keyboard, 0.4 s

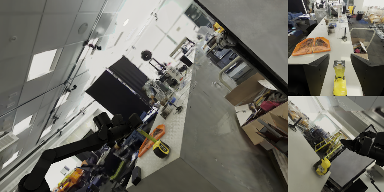R -213 130 804, 35 44 83, 92 0 -39, 44. Camera 342, -8 7 99, 65 76 0

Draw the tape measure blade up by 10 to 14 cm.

> a20 r10 s41
